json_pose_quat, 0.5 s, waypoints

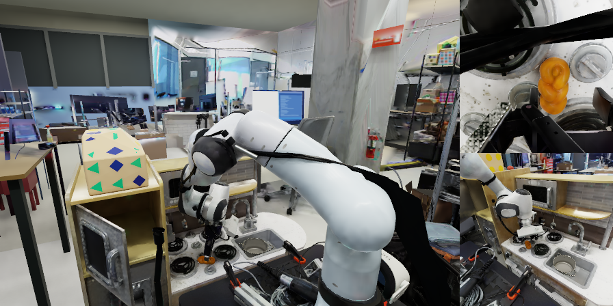R 584 128 50, 7 14 -99, -85 53 1, 58. Camera -315 433 769, 88 -40 -26, -41 -91 0
{"arm": {"position": [0.584, 0.128, 0.050], "rotation": [0.067, -0.483, 0.872, 0.044], "gripper": 0.058}}

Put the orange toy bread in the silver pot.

{"arm": {"position": [0.594, 0.131, 0.020], "rotation": [0.072, -0.485, 0.870, 0.044]}}
